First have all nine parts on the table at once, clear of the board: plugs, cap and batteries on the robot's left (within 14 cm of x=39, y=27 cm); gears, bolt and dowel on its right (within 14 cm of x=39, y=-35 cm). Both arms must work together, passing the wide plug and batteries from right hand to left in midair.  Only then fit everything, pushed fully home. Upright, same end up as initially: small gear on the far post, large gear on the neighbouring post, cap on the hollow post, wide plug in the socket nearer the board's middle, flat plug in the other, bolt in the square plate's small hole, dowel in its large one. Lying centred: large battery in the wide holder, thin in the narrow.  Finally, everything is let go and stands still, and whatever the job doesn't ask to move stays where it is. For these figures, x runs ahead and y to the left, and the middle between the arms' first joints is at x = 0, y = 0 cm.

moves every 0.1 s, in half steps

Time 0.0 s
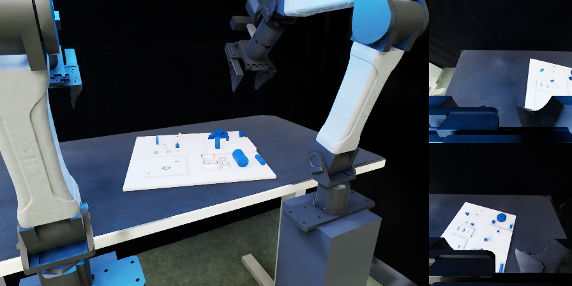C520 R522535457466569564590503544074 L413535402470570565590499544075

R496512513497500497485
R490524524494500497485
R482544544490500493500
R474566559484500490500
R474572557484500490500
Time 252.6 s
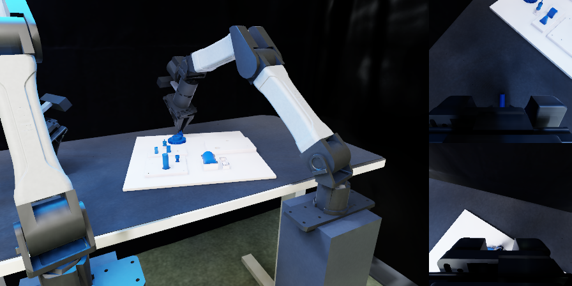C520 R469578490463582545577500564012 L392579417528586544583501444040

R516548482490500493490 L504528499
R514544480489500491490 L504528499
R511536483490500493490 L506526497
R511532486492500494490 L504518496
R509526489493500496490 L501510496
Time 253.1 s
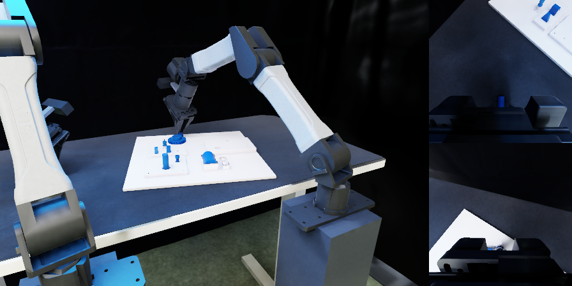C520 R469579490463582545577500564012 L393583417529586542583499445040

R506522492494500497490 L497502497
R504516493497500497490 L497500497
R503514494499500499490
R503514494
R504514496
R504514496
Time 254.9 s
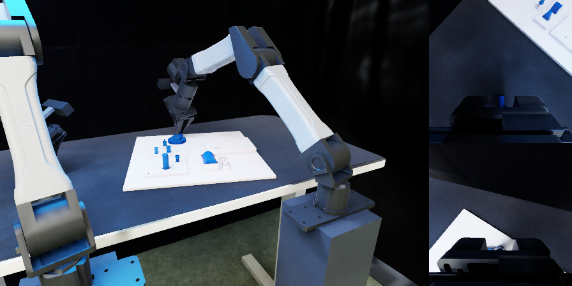C520 R469579490463581545577500564012 L393583417528586542583499445011

R500488500501500501514 L500500500500500500489
R500488500501500501514
R499484501
R497482503
R497482503
R497482503
R497482503
R497482503
R497482503
R499484504
R499482504
R497484503
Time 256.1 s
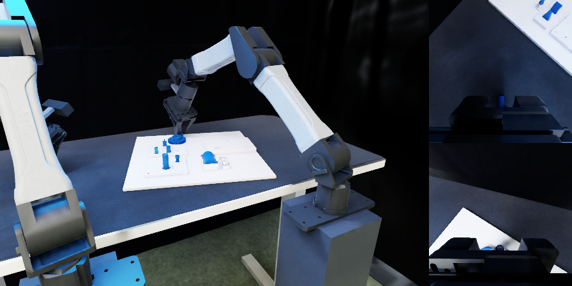C520 R469580490463582545577500564026 L393583417528586542583499445011

R497484503
R497486503
R497490503
R499496501
hold
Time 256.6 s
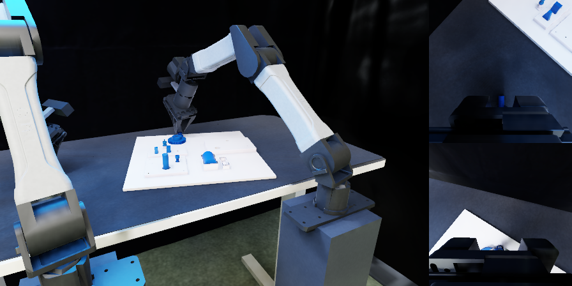C520 R469578490463581545577500564026 L393583417528586542583499445011

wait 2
R504478496 L500476500
R507458490 L500452500
R540436483500496500500 L501406499
R569422476501494501500 L503360500
R592442473501490501500 L525364506503494503490
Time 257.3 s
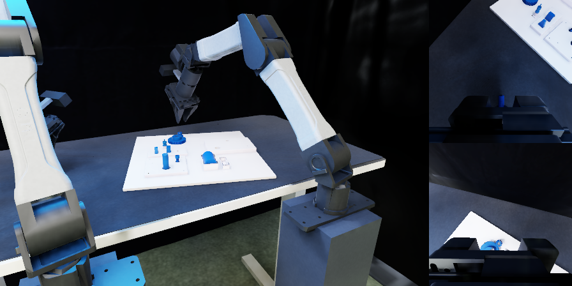C520 R473566488460578548577500564026 L392575418529587541584498445011

R608480478499488499500 L557388503503490503490
R606518485494484497500 L585418494499486499490
R568542489493484496500 L569444493497490497490
R558540487494482497500 L566464493496484499490
R558526485499480501500 L569474496497480500490
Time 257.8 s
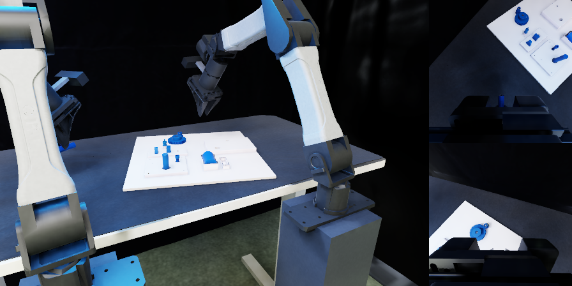C520 R491562486459580545574500567026 L405565419527587541586497449011

R571512480500480503500 L581474499500478503490
R561504493504484504500 L564464513506482506490
R561502499504484504500 L559458523510482507490
R562510492504482504500 L557460526511478506490
R574518483500480503500 L568466520508474506490
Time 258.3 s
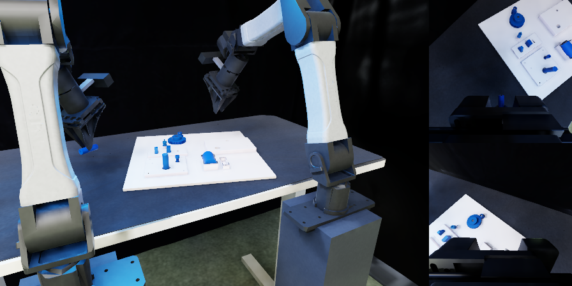C520 R505558484455577544570500571026 L421566419523589538590495457011

R561522485499484501500 L557468517510480504490
R561518487500482503500 L559466520510480504490
R562520480499480501500 L559464520510476504490
R575520473497478503500 L569464521510474504490
R562522477496482501500 L559466517510480504490
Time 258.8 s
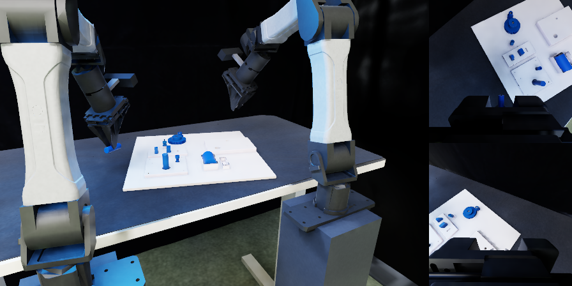C520 R517556484451575545566498575026 L434566421518591538594496465011

R564524473494482500500 L562466517511478503490
R562528466492480500500 L562466517511476503490
R572530459490480501500 L572466518508474503490
R562532463489484500500 L559466517510480501490
R547532465489484500500 L562464517511478500490
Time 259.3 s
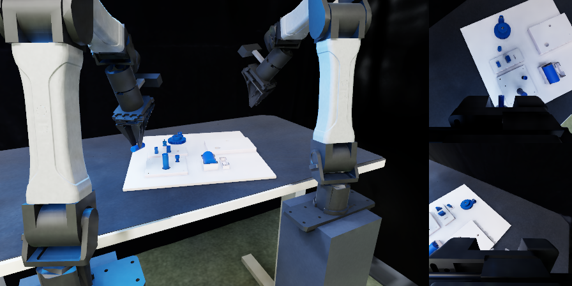C520 R533553483448573545562496578026 L451566422513592538596497474011

R530532465490482501500 L562464523511476500490
R528532466489484503500 L572464527511474500490
R527530470489488503500 L564464527510480499490
R517530472490490501500 L566464533510478499490
R504530476490492501500 L568472531507476499490
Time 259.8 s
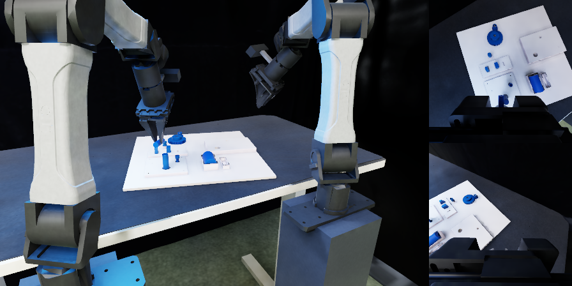C520 R538553482446573541558497581026 L465563424508590542599499484011

R497528477490492501500 L576482526501474499490
R499530479490494501500 L562488514499480499490
R499530479490494501500 L564488510499480499490
R500528480490496501500 L562486509496478499490
R501522487493498501500 L575486513496476501490
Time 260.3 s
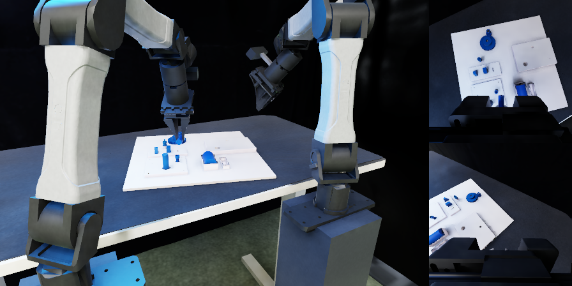C520 R538555479444574538556499583026 L479563428504590543600499494011

R503514494 L562486509497480500490
R503510500 L565488503494480500490
R503506503 L562488500494478500490
R501504504 L574488509494476500490
R501504504 L558490501494480500490
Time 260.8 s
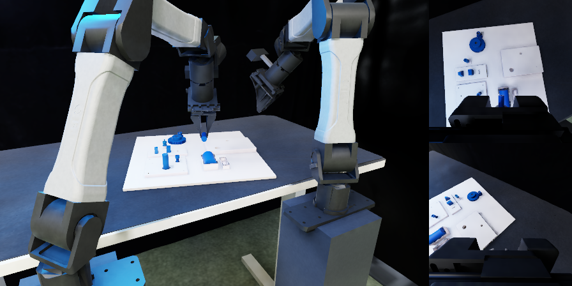C520 R538556478444574537555501583026 L495562431500590543600498504011

R501502504 L561500499494480500490
R500502503 L558510496494480500490
R500502503 L562516503494478500490
R500502503 L542512500496484501490
R500502503 L521520496497490500490
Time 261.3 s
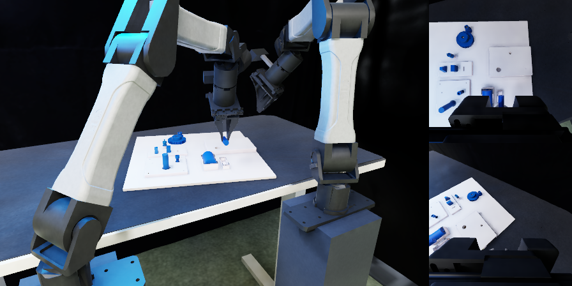C520 R538556478444574537556501583026 L508566432497591541599497512011

R500502503 L500524497500492500490
R500502503 L494532500501494499490
R500502503 L497530503504496499490
R500502503 L503514511508498494490
R500502503 L507500518510498493490
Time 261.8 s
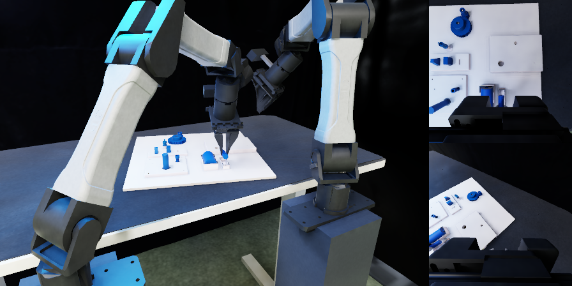C520 R538556478444574537556501583026 L507574429494593538599500514011

L508494520508498494490
L507492518507498496490
L503498514
L503504511503498497490
L501506510
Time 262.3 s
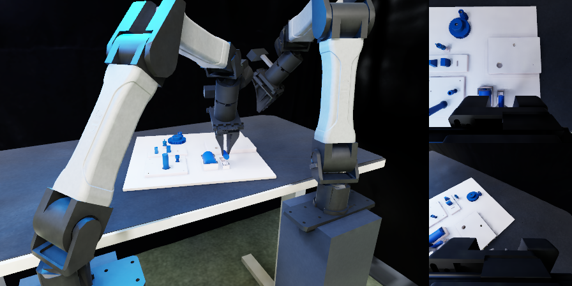C520 R538556479444574537556500583026 L508575430495592539599499514011

L500506508
L501508507
L500506506
L500506506
L500506506
L500508506
L500506506
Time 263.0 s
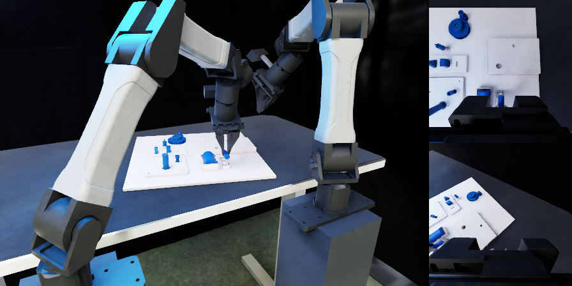C520 R538557479444574537556500583026 L508575430496592540599498515011

L499506504
L497504503
hold
hold
hold
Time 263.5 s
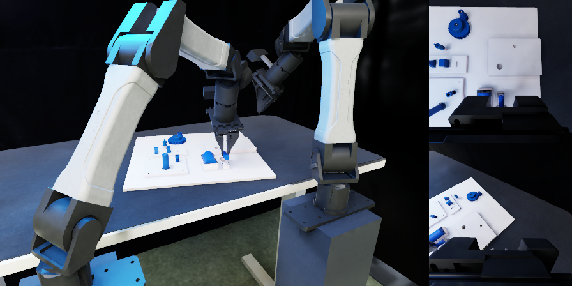C520 R538557479444574537556500583026 L508576431495592540599498515011

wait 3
L500508497497500503490
L500518497
L499524496493500504490
L499526496493500504490
L500516497
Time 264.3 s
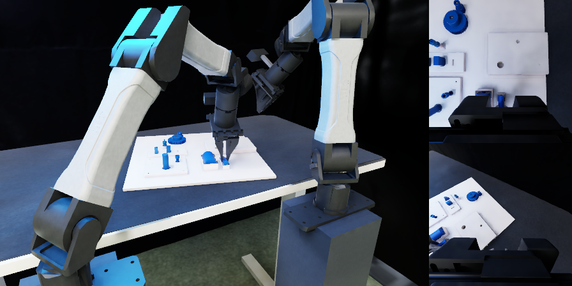C520 R538557479444574537556500583026 L507580430494593537599501516011

hold
L501496499
L501496499
L501496504503500500490
L500494511
L500494517507498501490
L499492524508498500490
L497492517516498501490
L496494513521498501490
L496498507524498501490
L497502503524498504490
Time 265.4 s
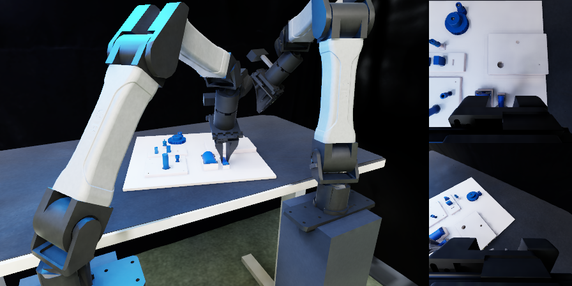C520 R538557479444574537556500583026 L507580430494591542599499516011

L496506499520500506490
L494508494514500506490
L494510494507500504490
L496512493
L497508494503500503490
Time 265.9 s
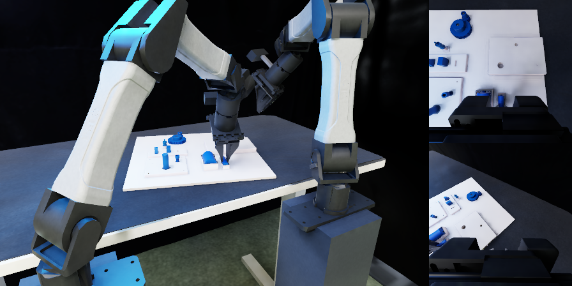C520 R538557479444574537556500583026 L507580430493588548599500515011

L499502499504500501490
hold
L497504500
L499504499
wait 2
L499502499
L499502499
L497504500
L500492500
L503482503503500497490
L503482503503500497514
L504484501504500499512
L504484501504500499511
L504482501
L504484501
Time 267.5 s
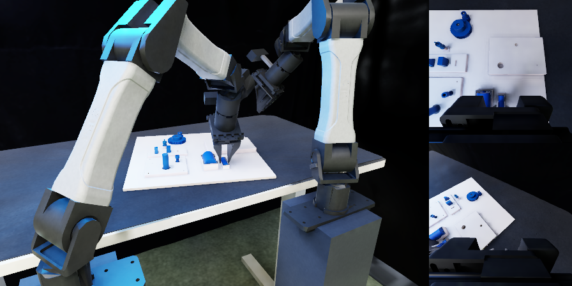C520 R538557479444574537556500583026 L507580430493588548599500516021

L504484501
L501484501
L503464497
L501442493
L496406484
L493370479506502497500
L468376470511510497500
L442400462514518497500
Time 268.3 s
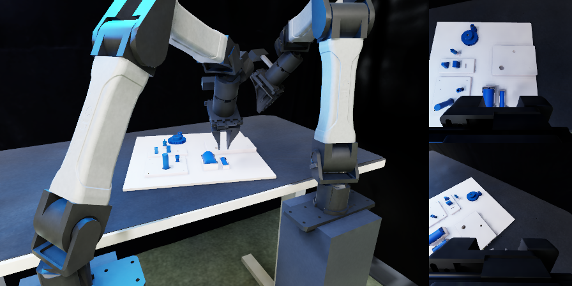C520 R538557479444574537556500583026 L505568428494586550599498515021

L421440452513522501500
L414472456511526503500
L419484470513528501500
L429478474516530499500
L435468477518532496500
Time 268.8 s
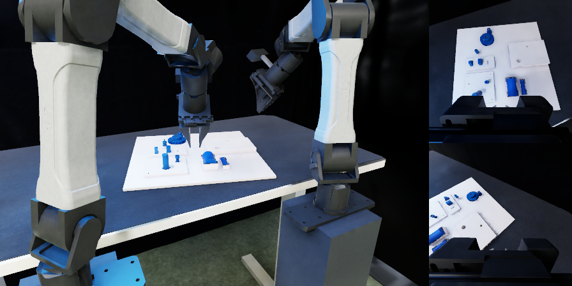C520 R538557479444574537556500583026 L486564418497584554600501505021

L436462479523534494500
L435464477521534496500
L439470476520532497500
L449474480517532497500
L459480482516530499500
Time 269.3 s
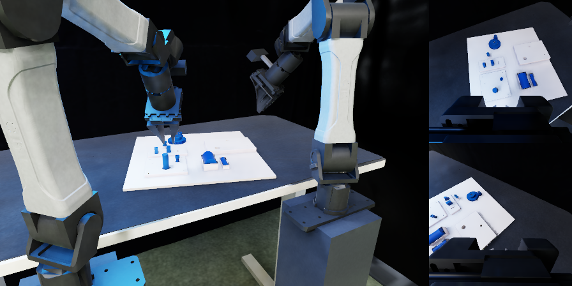C520 R538557479444574537556500583026 L471559412505579561600499493021

L470484484513528499500
L477486486510524499500
L490490490508520500500
L492490492507518499500
L492492489507516499500
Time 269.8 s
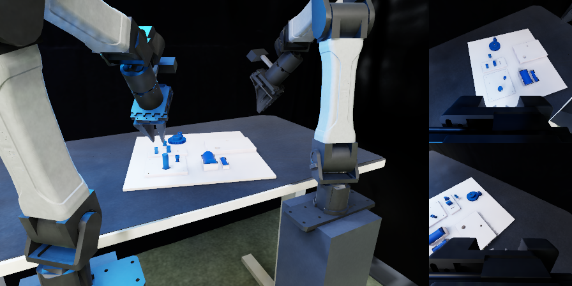C520 R538557479444574537556500583026 L466558410510576564599499485021

L489492489507514499500
L487492487507514499500
L489492489507514499500
L489494489507514499500
L494494492506512500500
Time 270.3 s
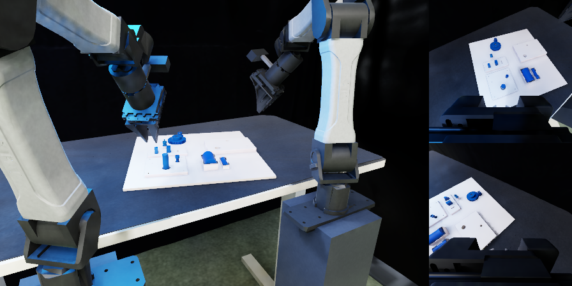C520 R538557479444574537556500583026 L463557409513575565598499482021

L500494494506510500500
L504496496504510499500
L504496496504508499500
L503496494504508499500
L501496496504506499500
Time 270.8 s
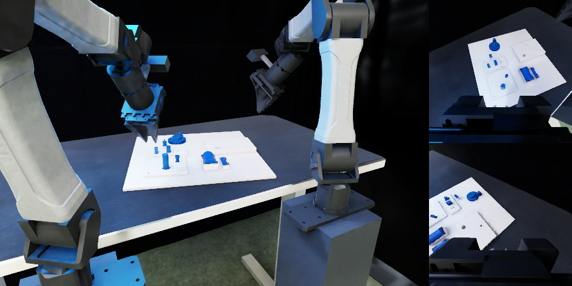C520 R538557479444574537556500583026 L463557408514575565598499479021

L501496496504506499500
hold
hold
hold
hold
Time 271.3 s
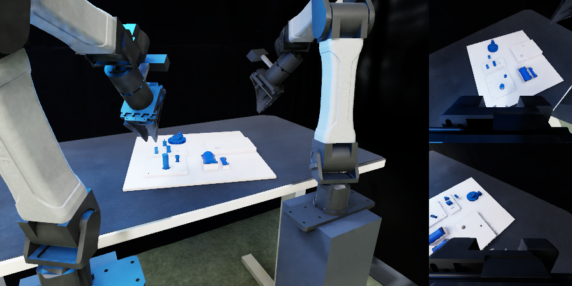C520 R538557479444574537556500583026 L463556408516574566597499477021

hold
hold
hold
hold
hold
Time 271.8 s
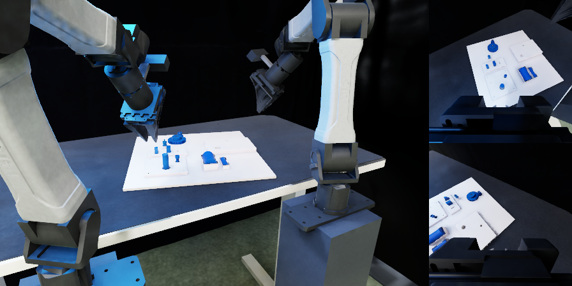C520 R538557479444574537556500583026 L463556408516574566597499477021

hold
hold
hold
hold
hold
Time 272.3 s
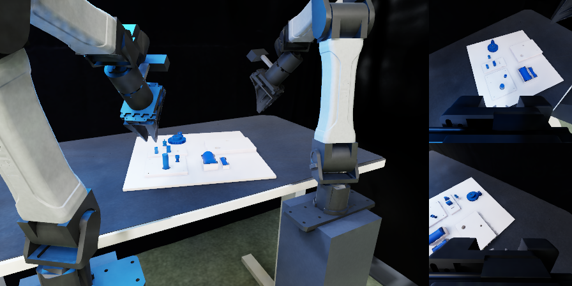C520 R538557479444574537556500583026 L463556408516574566597499477021

done
